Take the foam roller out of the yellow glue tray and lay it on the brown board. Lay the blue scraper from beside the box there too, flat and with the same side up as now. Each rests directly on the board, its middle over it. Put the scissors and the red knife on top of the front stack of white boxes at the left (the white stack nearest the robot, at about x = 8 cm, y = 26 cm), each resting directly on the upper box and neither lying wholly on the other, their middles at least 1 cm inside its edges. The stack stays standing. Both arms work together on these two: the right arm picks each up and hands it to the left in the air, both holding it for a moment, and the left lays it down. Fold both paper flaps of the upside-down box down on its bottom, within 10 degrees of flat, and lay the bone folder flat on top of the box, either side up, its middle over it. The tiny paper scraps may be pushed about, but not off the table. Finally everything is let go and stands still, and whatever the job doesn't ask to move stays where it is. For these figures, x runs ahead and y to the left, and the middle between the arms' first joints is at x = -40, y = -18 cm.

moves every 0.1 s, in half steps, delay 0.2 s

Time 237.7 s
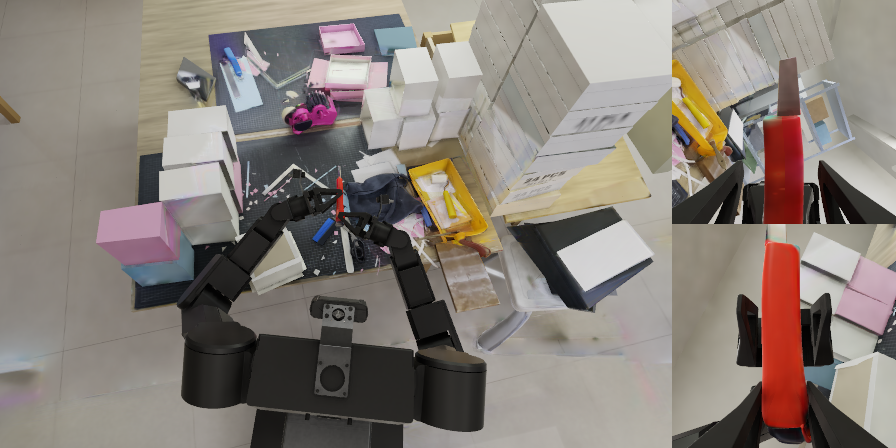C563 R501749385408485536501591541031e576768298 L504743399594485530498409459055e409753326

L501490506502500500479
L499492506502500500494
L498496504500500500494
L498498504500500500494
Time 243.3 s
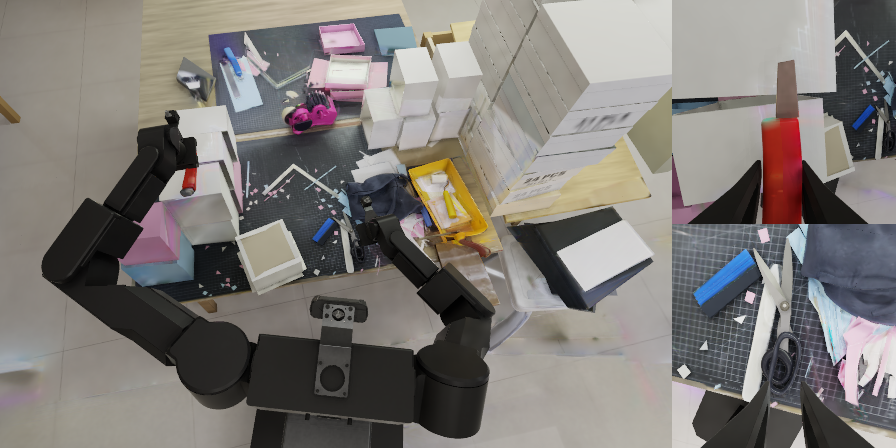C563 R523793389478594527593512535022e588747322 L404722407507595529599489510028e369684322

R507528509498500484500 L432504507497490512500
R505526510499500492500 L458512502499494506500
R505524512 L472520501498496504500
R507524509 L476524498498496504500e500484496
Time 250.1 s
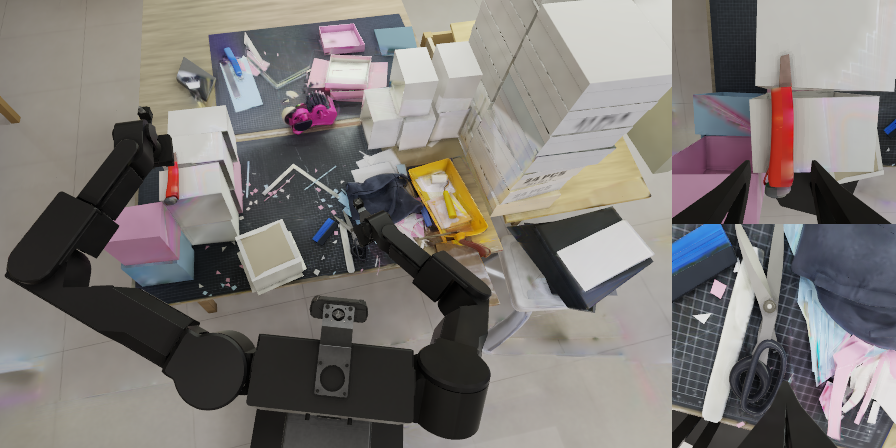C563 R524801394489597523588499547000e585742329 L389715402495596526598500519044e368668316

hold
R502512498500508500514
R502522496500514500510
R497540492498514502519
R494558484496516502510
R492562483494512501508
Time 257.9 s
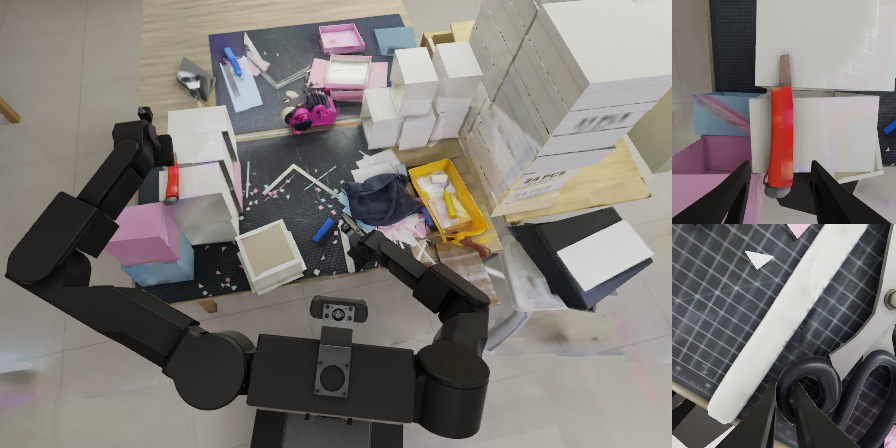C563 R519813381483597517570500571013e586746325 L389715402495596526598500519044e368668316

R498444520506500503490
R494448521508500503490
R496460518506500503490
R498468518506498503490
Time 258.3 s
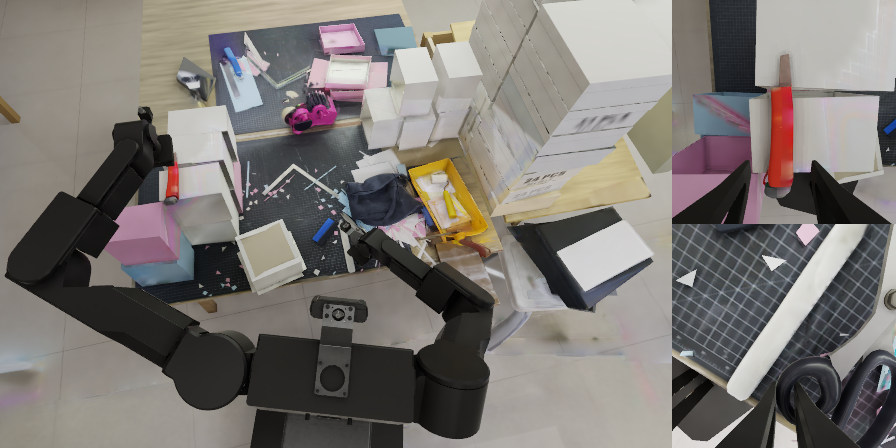C563 R518808380482597517570501571013e588745325 L389715402495596526598500519044e368668316

R502472520506500503490
R502472520506500501490
R502474518506500501490
R502474518506500501490
R501478514
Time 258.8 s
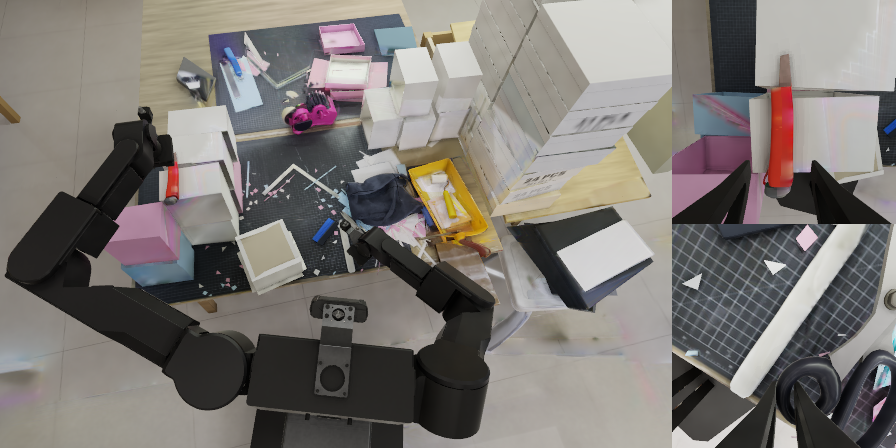C563 R518807381481597517570501571013e588745325 L389715402495596526598500519044e368668316

R499488506
R498496502
hold
hold
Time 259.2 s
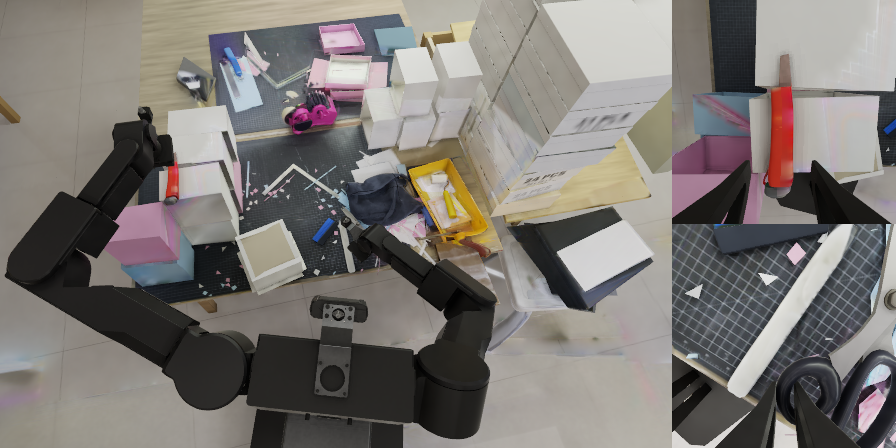C563 R518804382481596519570500571013e589744325 L389715402495596526598500519044e368668316

hold
R494484499499502510490 L530498495503502494500
R490470497498502520490 L557498490505506485500
R491462495501502526490 L579498486506510483500
R493468491498502524490 L581498486508510483500
R490472485496502524490 L583500484506510481500
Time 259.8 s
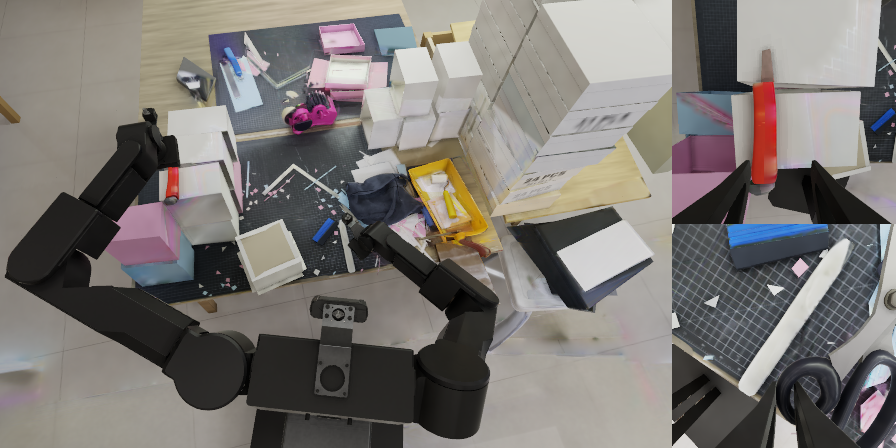C563 R516798383470593520570508571013e591743324 L397715401503596529598492518044e368668316

R490488485498500516490 L553500487505508489500
R490486485498500516490 L553502489505508489500
R489478487496502522490 L565502490506506483500
R489470487497502526490 L581504486508510481500
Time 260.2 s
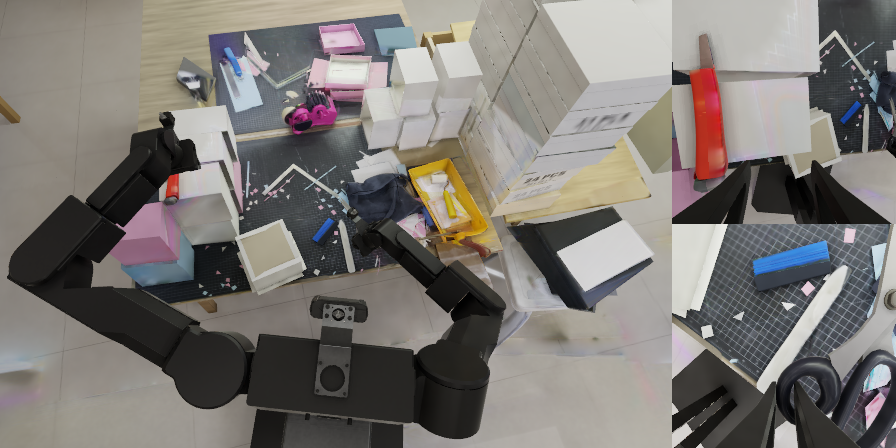C563 R515792382458589519569518570013e594743321 L409715400514593533597481514044e368670316

R495484488498502516490 L557502488505508489500
R495484486496502517490 L559506490505510487500
R489474485494502525490 L572508493508510479500
R489470487497502526490 L575512489508512479500
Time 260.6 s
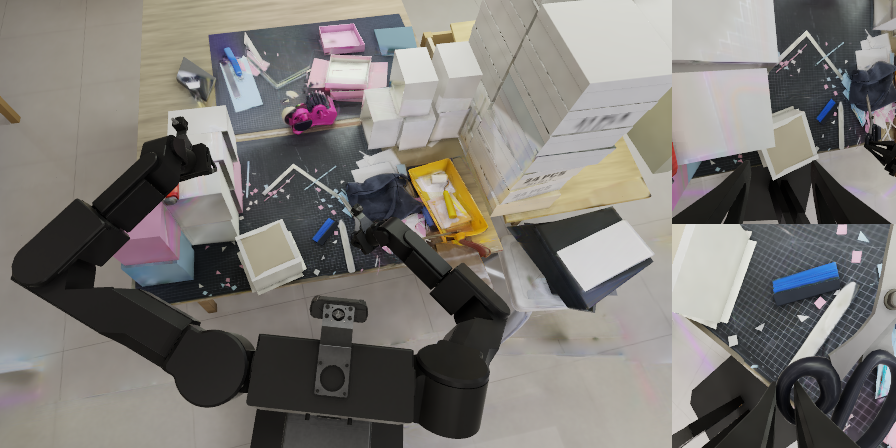C563 R513786381446582518567529569013e596744319 L420715398526589537595469510044e367672316

R491468487497502528490 L577516488510512477500
R487464485497502530490 L582518492511512473500
R491474487496502522490 L563520490506512481500e501548512
R489468487497502526490e497524472 L560522492506512479500e501558512
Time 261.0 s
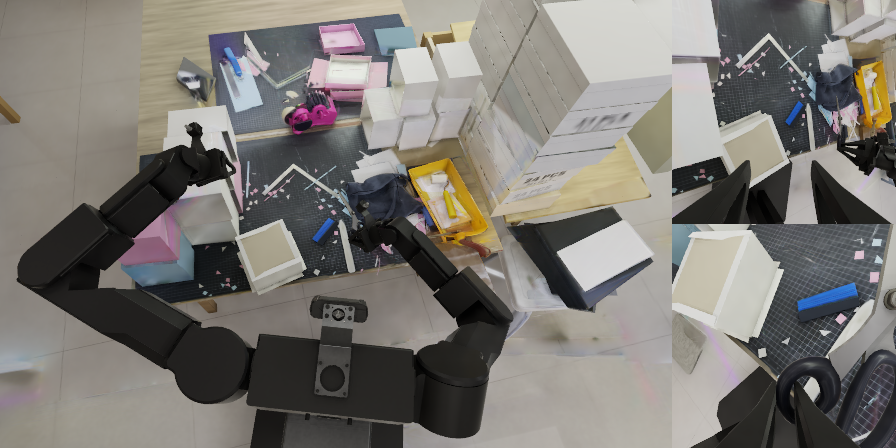C563 R510778380430569518560543567013e598746315 L434718397543580542588452501044e367677317

R485458485495504535490e497528468 L576522501513514471500
R487474487496504524490 L564522494506512479500
R485472485498500524490 L560526494506510479500
R479456486495502535490 L572522499513512469500e507570511
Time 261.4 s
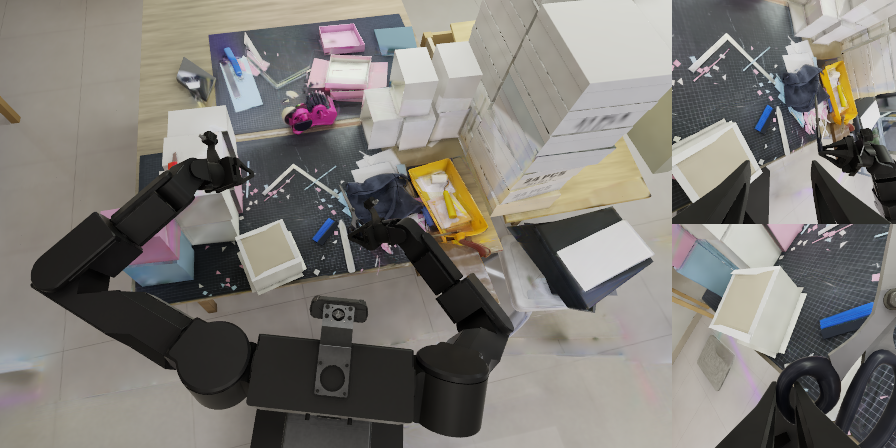C563 R509770379420557518553555565013e599748311 L444723397557570543580440493044e367687318

R487470489496502524490 L552530493504510480500e509568511
R483472486496500524490 L554534495504510480500
R474458484496500537490 L563516506515512470500
R472446485496502543490 L575538503513514467500e524588516
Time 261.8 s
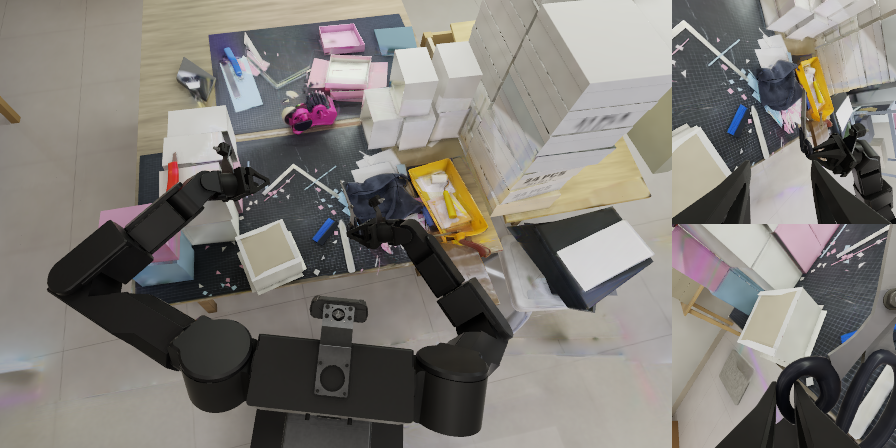C563 R508762378411542518543564563013e598751308 L454726397570556544568428483044e368698319

R472448485496502541490 L573554503507512467500e532606517
R474446484496502541490 L571544505510510463500
R476444484496502543490 L565536510511508465500
R476450484496502537490e461538476 L561542512511508467500
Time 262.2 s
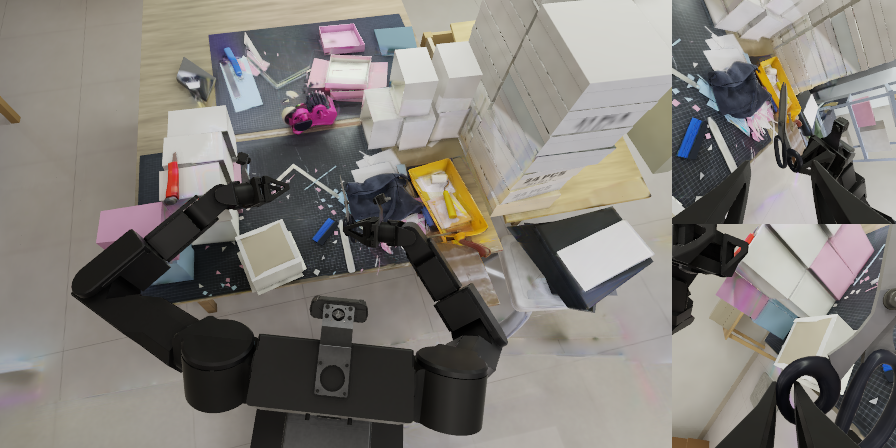C563 R504751377403516520525575561013e595755305 L469731395586531540545416469044e373712322

R478460484495502533490e462536478 L567548510511510467500e563612510
R483470488496500524490 L563546510507508469500e569614505
R487486489499500514490 L553538511505504469500
R491492493499500510490 L537530510506504479500
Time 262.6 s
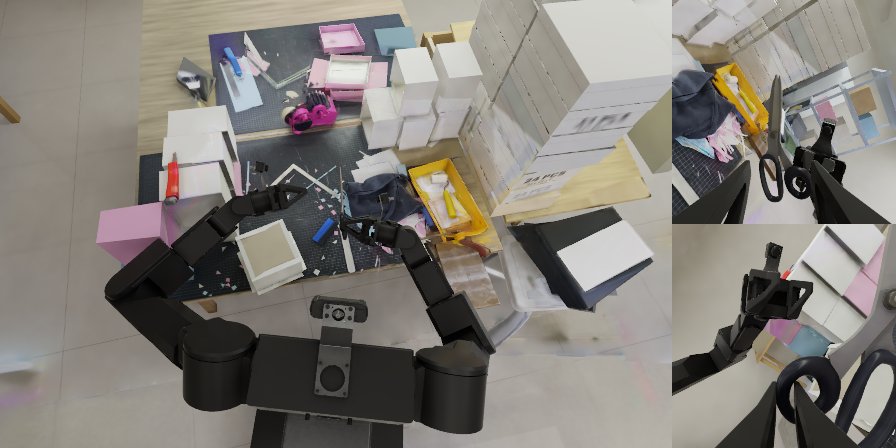C563 R501742375402496521509580560013e591759302 L482737396594506535521412458044e381727324

R491496491497500508490 L517522512501500490500
R491500491497498506490 L517520510501500492500
R491500493 L522516504505502489500e536542497
R491500495 L526522503501502490500e542548496
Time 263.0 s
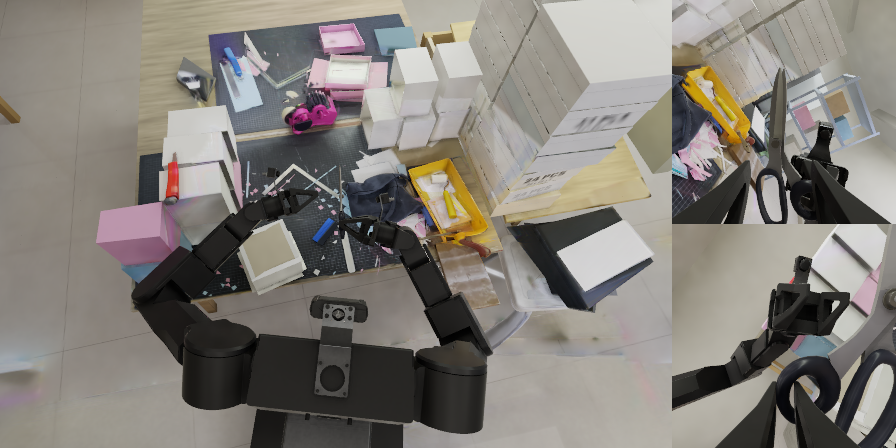C563 R501740375403493522507580559013e590760301 L487740397595495532511412454044e390738325

R491502495 L524520502499502490500
R493504495 L517514504501502492500
R495504494 L515512507503500494500
R498504496 L517514504501500492500
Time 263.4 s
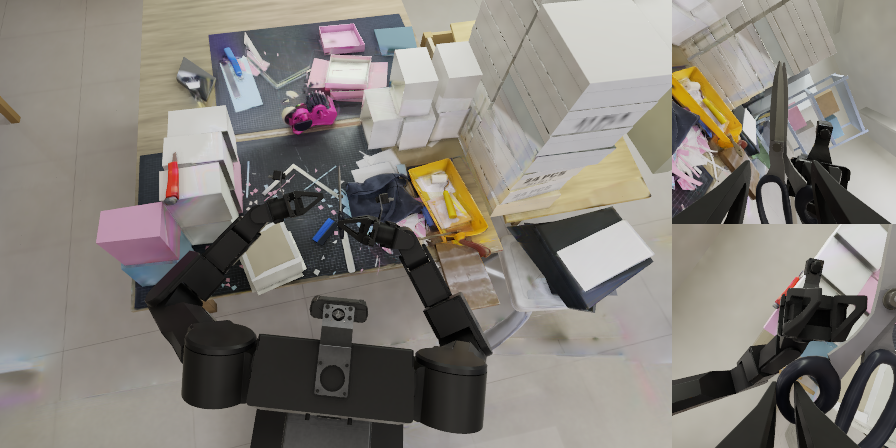C563 R501740374403491521506580559013e589761301 L491742397595488530504412452044e395743325

L518514500501502492500
L514514503
L508510503e518520494
L504506500e511516493
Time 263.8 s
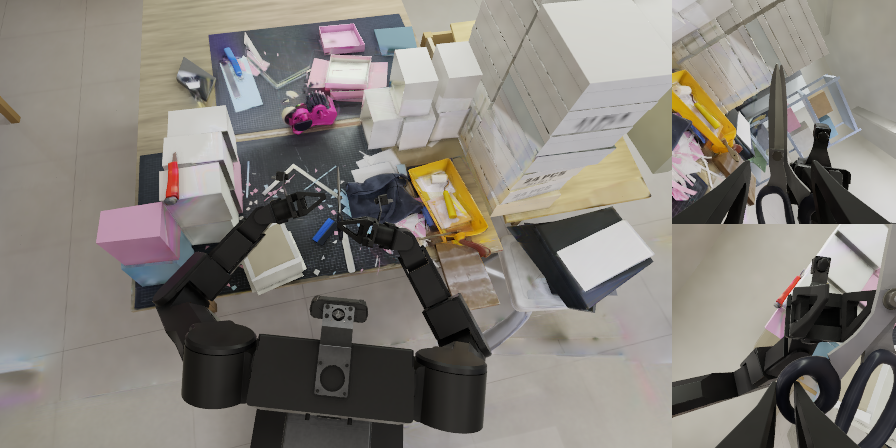C563 R500740374403491521505581559013e589761301 L493744397594484529500413451044e398746326

L506504499
L508506497
L508504499
L506504499
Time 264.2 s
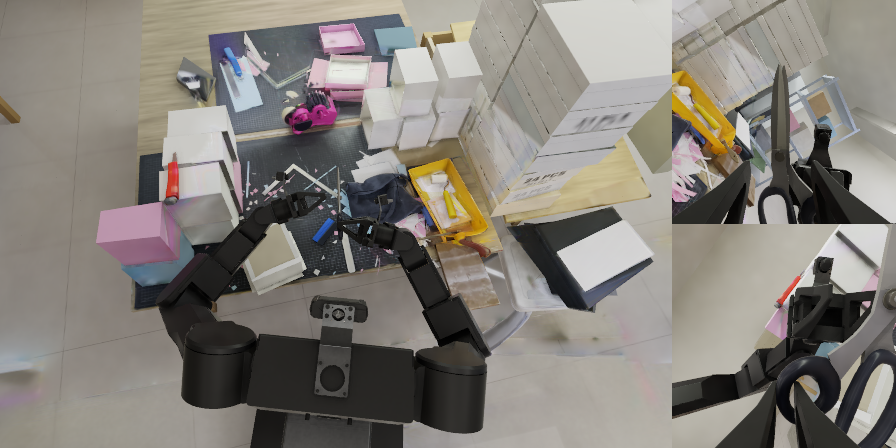C563 R500740374403491521505581559013e589761301 L493743397594483528499413450044e399747325

L502504500
hold
hold
hold
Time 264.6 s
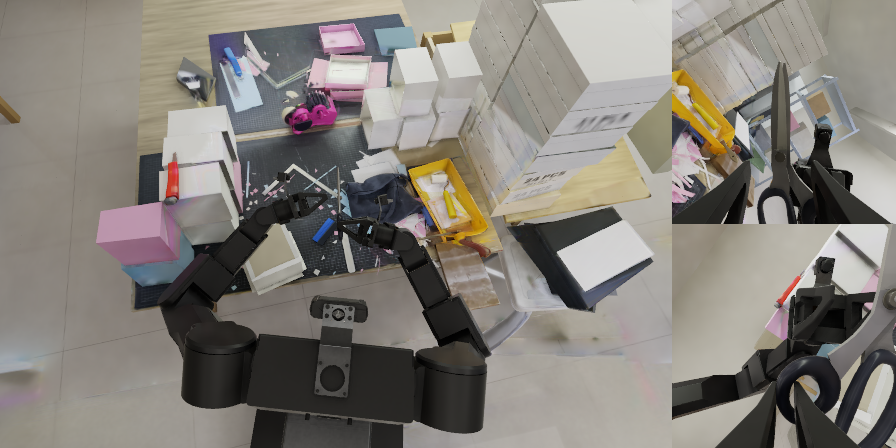C563 R500740374403491521505581559013e589761301 L493744397594483528499413451044e399748325

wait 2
L513496507
L523492512
L534486515500500498500
L532482515
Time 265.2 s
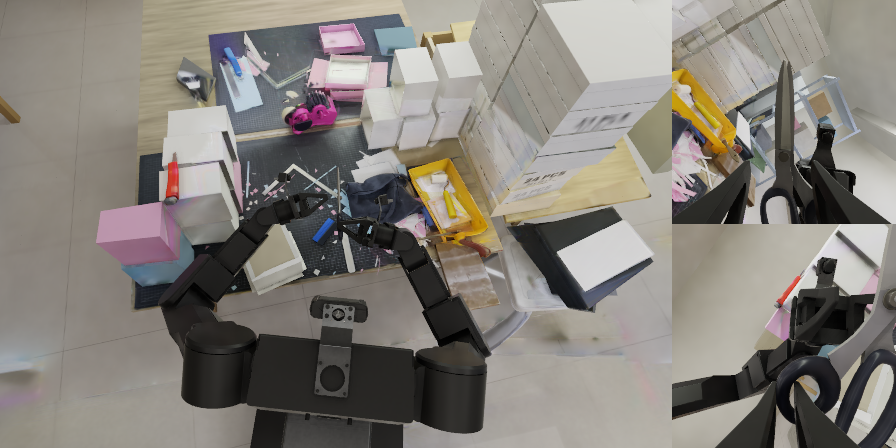C563 R500740374403491521505581559013e589761301 L495745398594484529500412452044e401748326

L525480514
L519486512500500500500
L513490507e513504505
L515490505e515506505
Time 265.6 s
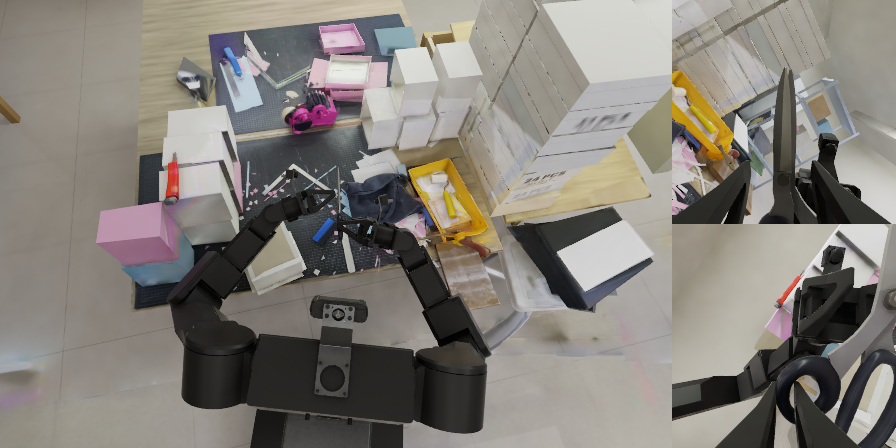C563 R500740374403491521505581559013e589761301 L500743400594483530499412452044e405749328

L517488504
L515490507
L513492509
L511490507
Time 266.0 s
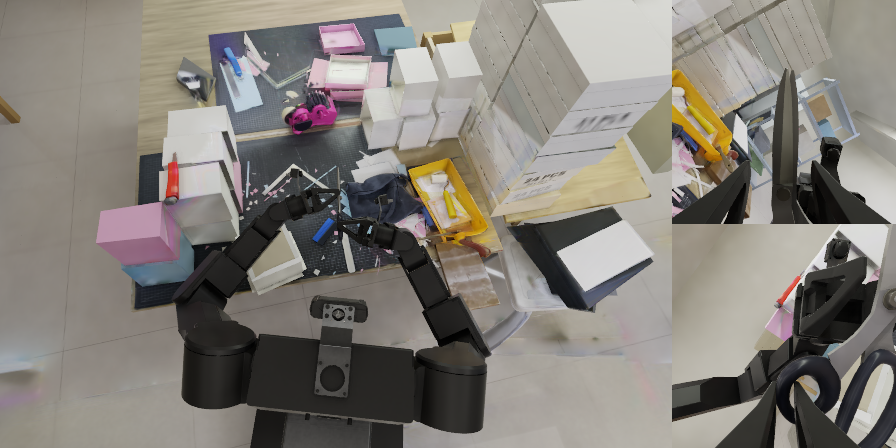C563 R500740374403491521505581559013e589761301 L503743400594483529499412453044e407750329

L507488505
L502490504
L502490504502500500464
L502490504502500500464
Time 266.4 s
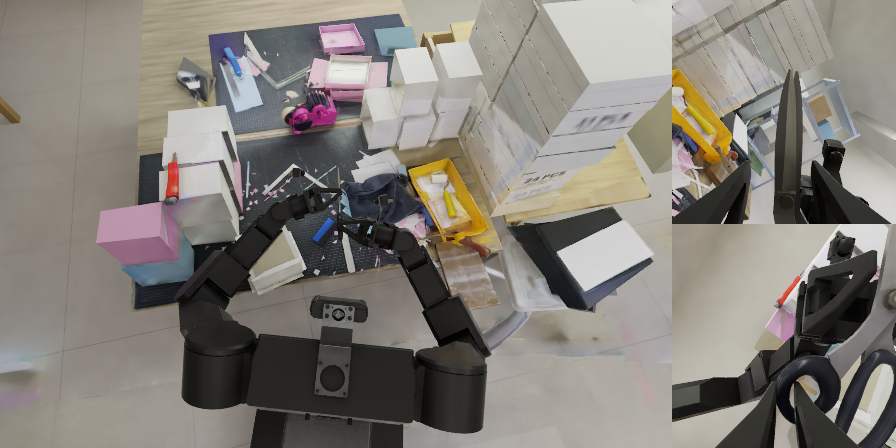C563 R500740374403491521505581559013e589761301 L504743401594483529499412453044e408750329

L502492502502500500477
L500496502500500500492
L498498502500500500492
L498496502500498500492
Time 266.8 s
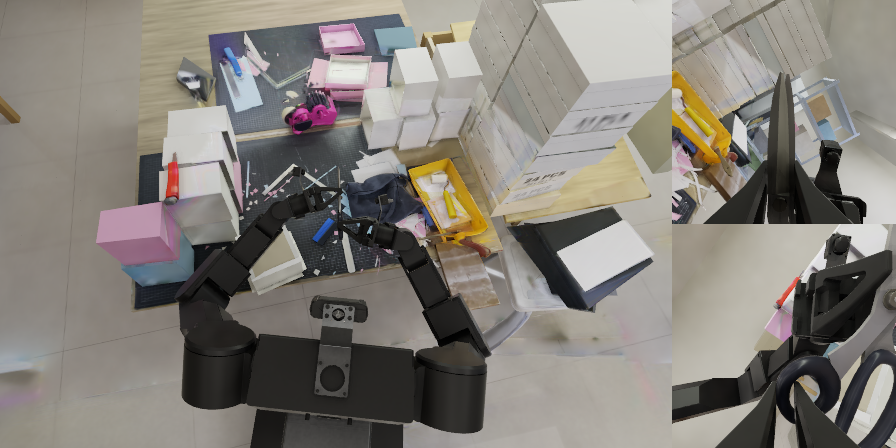C563 R500741374403491522505581558013e589761301 L504742401594483529499412452018e408750330

L498498502
hold
hold
hold
R500500500502500500514
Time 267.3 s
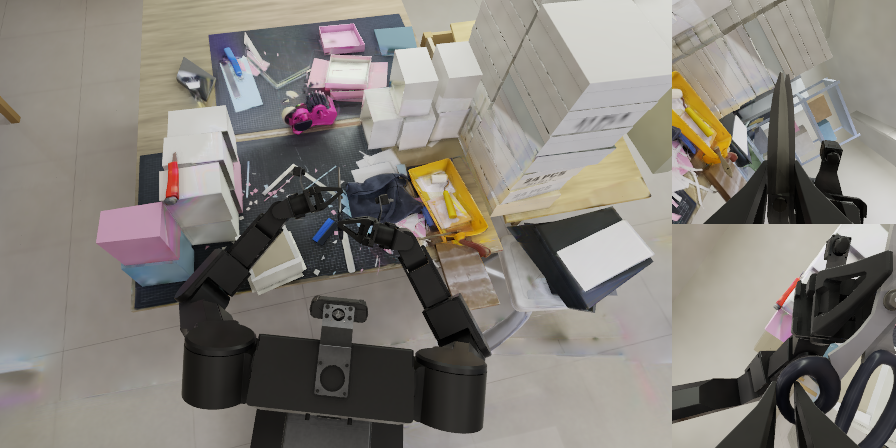C563 R501740374403491522505581559013e589761301 L504742401594483529499412452018e408750330

R500500500502500500514
R498502500500500498512
R500504504
R500502502
R502504502
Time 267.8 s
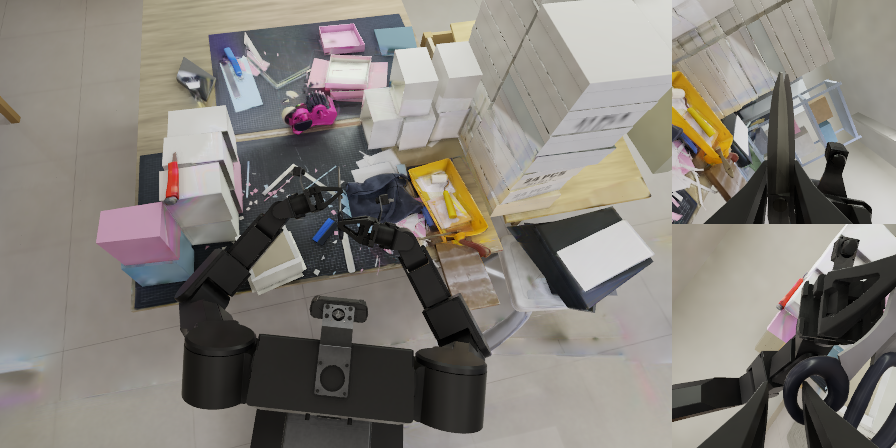C563 R501739374403490521505580560025e589761301 L504742402594484530500412453018e408750330

R502504502
R516502502 L488500499
R532502503 L476500498
R549504503 L462496502497498508490
R563508506 L447492509494494517490
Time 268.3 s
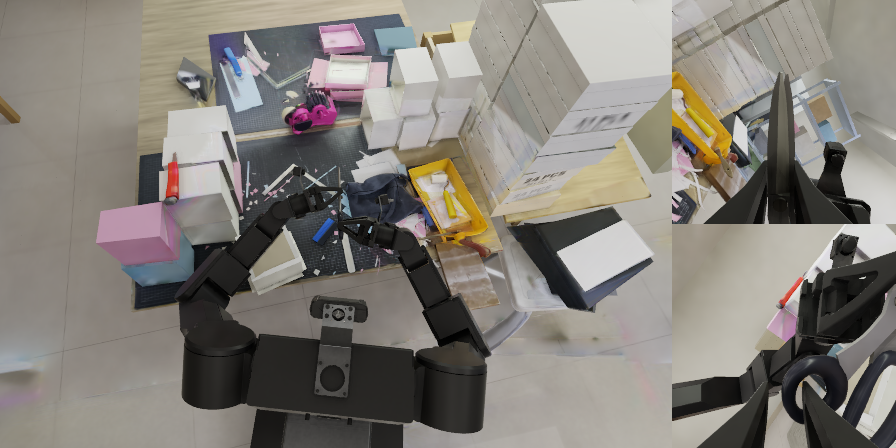C563 R501739373402490520503580560025e590761300 L504742401594484529500412452018e406749329

R545520510497506490500 L432474507494492525490
R521534512494508482500 L430452503495492527490
R507528507495506486500 L452446499502496516490
R507530509496506480500 L453450496502496518490e459468490
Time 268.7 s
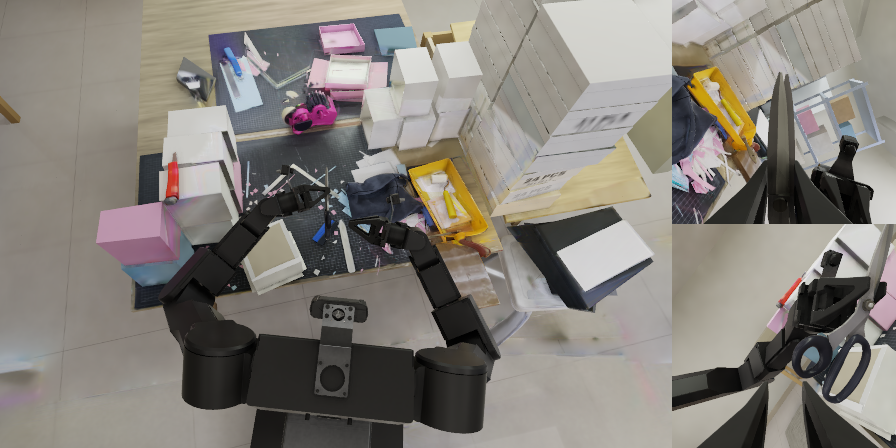C563 R508741374403495522509580559025e594759299 L491745404593505537520410462018e398744328

R503542512495510470500 L448464501492492525490e459464490
R505528508498506478500 L458460498500496516490
R503518508500504478500 L444452503502494520490
R503530514497508470500 L440462506495492527490
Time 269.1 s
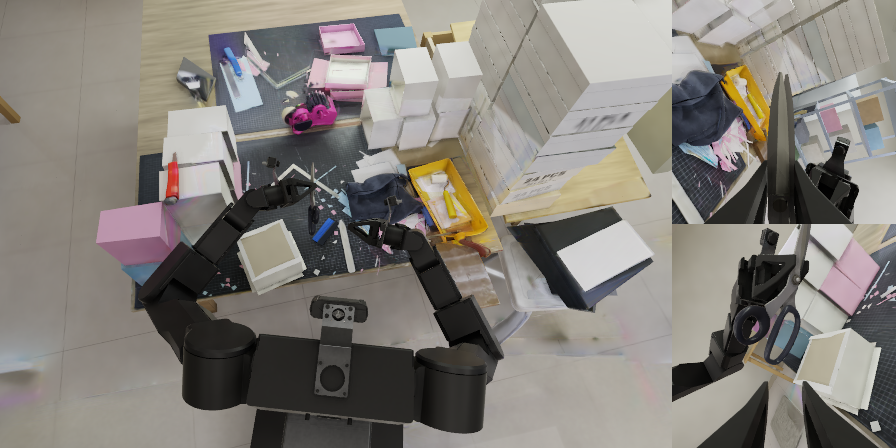C563 R508749376404510527524580555025e596758299 L482740405590519540534413466018e389736327

R503522508498504478500 L456464498500496520490
R503522508500504480505e503494508 L452462503500494520490
R506534516497508472505e499494512 L446474499493494527490
R501522508498506480500 L456468500498496520490e478464498
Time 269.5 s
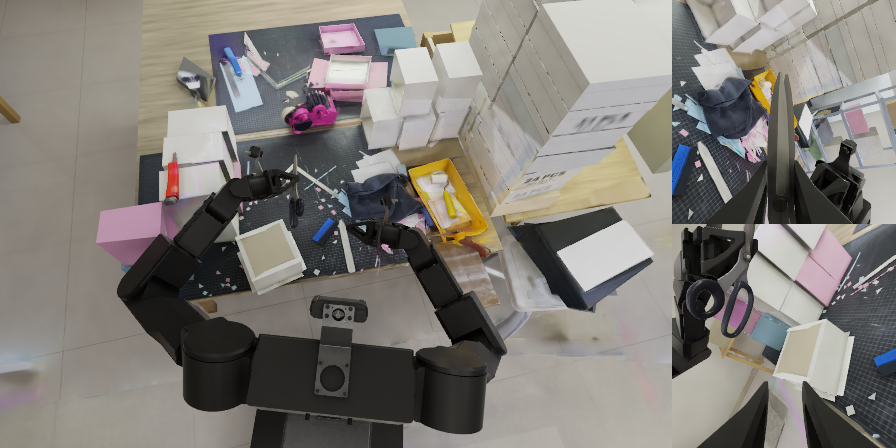C563 R508755379409527532540576552027e597756301 L471736407583536544550418473018e382726326

R497518508500504480500 L446462507500492522490e480462496
R497530512497506472500 L442470504493492527490
R497520508498504480500 L458466502498496520490
R493518509498504480500 L446462507500492522490
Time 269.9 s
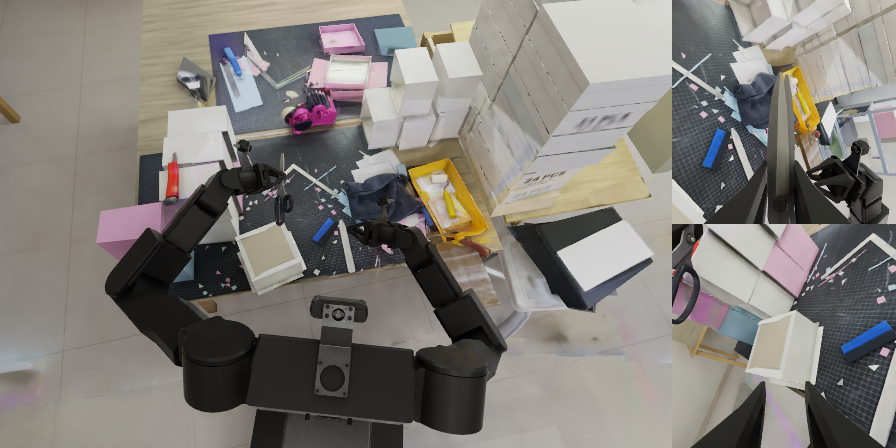C563 R510762381418544536557569546029e596755304 L462734407573553543565427480018e378719326

R495530513497508472500 L440476502493490529490
R491518509498504480500 L454474502496494520490
R491518507498502482500 L450470505498494520490
R497532512497506474500 L438478504493492529490
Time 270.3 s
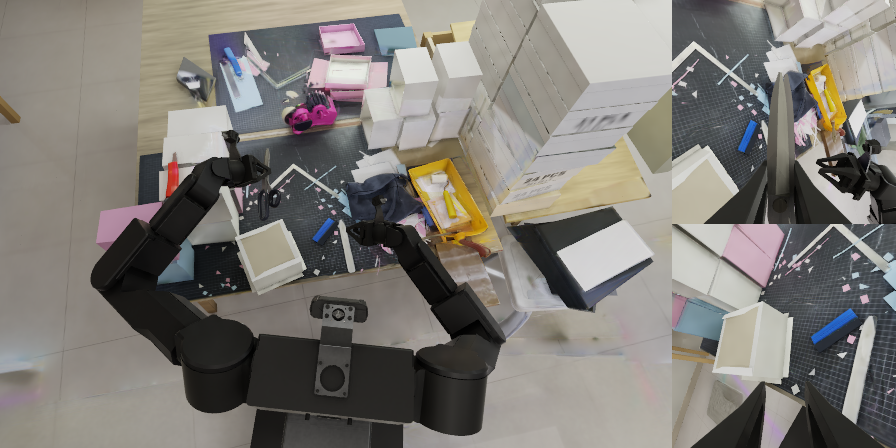C563 R509768383427557538569560542029e595753308 L451728408561565545577437486018e375710327

R495524511498504480500 L444478507496490522490
R491524511496504480506 L443478510496490520490
R502538516495508470506 L434484506491490527490
R497528512496506478500 L441480510494490521490
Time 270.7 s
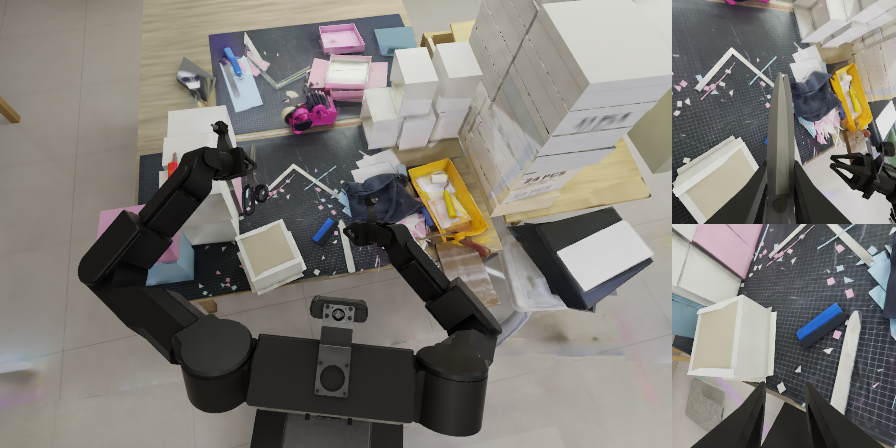C563 R509773385439568540579549537031e592752312 L443725408548576544587451490018e374702328

R495530513496506480500 L435482512494488521490
R504540516495508472500 L425488509491488527490
R501534514494506478500 L435488510494488521490
R497528514496506480500e470498525 L431492511494488521490
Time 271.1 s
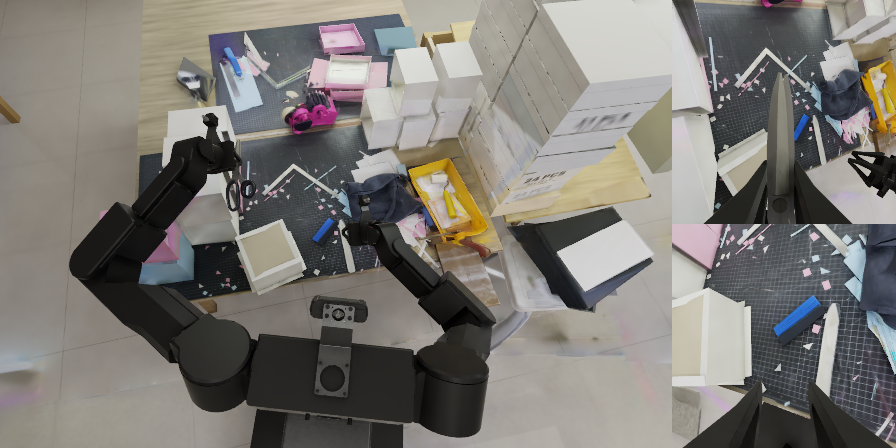C563 R509779387454579541588535532034e588751317 L431722410531586541594467497018e373695328

R506536518495508474500 L423498510490488525490
R499536514494506478500 L425494511492488521490
R502534516496506476500 L423500512494488521490
R508536517495510474500 L417508510494488523490
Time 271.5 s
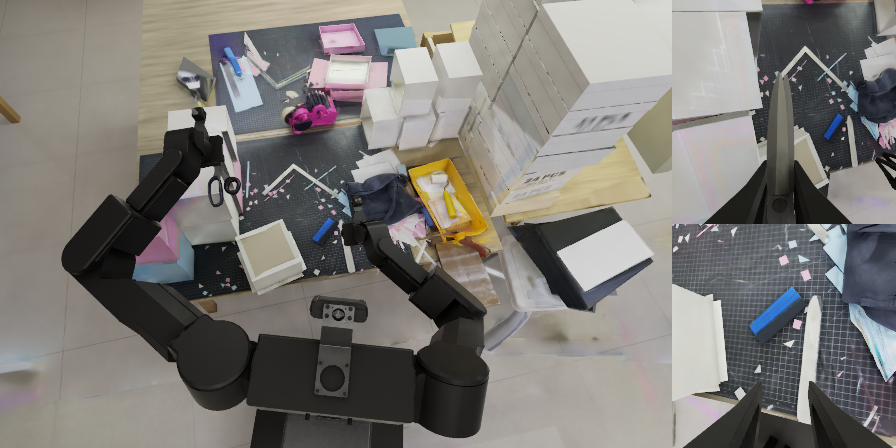C563 R508785389467585540593523528034e583750323 L419722412515591539598483504018e373689329

R504538516495508474500 L417508510492486521490e495460492
R501550514496506476505 L434526504493488515490e497468494
R506558516496508476505 L456534502497492508490
R511560513494508476500 L472544499496494504490
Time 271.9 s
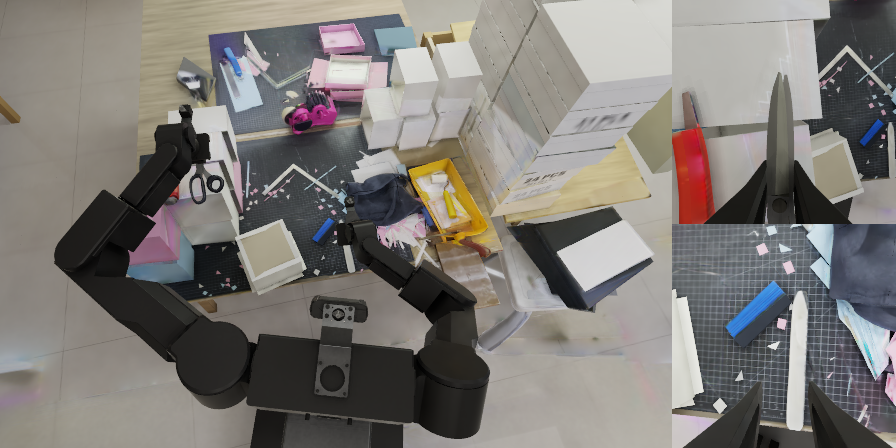C563 R507791391483590539597509523036e576749327 L407724414498593536600498510018e373685328

R507534509497504486500 L483532496496496502490
R511524509499504494500 L487518495
R513526509 L491508495e500484498
R511532505 L492506497e500480496
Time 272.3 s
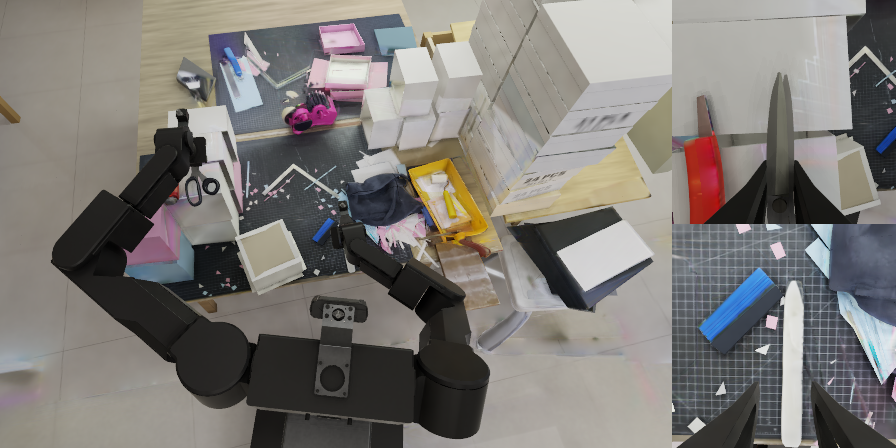C563 R507799392492592538598500520038e571749330 L404729414496594535599500511018e373684328

R506530501 L487502493
R506530495 L490494499
R505532493 L492494499
R508530495 L496502498
